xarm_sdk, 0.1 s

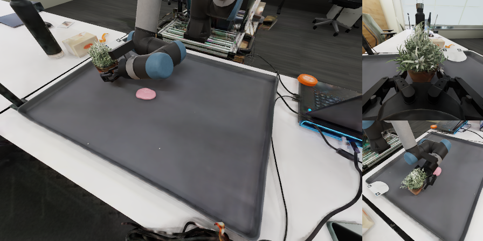R 567 -166 45, -8 -92 -38, -100 9 0, 85. Camera 921 311 408, -55 -24 -80, -43 90 3
arm.set_servo_cartesian([567.4, -166.0, 44.7, 179.7, -67.8, -94.9])
arm.set_gripper_position(849)

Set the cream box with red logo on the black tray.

arm.set_servo_cartesian([569.7, -143.2, 52.6, 179.6, -67.9, -94.7])
arm.set_gripper_position(850)
